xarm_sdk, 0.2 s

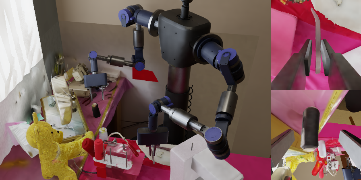R 370 -341 106, 27 60 -75, -86 50 9, 68. L 376 301 127, -1 1 -100, -87 50 1, 13. Camera 1116 1241 1359, -46 -69 -56, -83 56 0
right.set_servo_cartesian([370.1, -341.3, 106.5, 172.9, 41.0, -125.0])
right.set_gripper_position(645)
left.set_servo_cartesian([376.0, 301.2, 127.1, 179.5, 0.1, -119.9])
left.set_gripper_position(125)

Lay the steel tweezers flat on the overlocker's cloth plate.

right.set_servo_cartesian([369.1, -343.2, 104.9, 172.5, 40.8, -125.6])
right.set_gripper_position(644)
left.set_servo_cartesian([381.0, 284.4, 125.4, 179.4, 0.0, -134.8])
left.set_gripper_position(89)
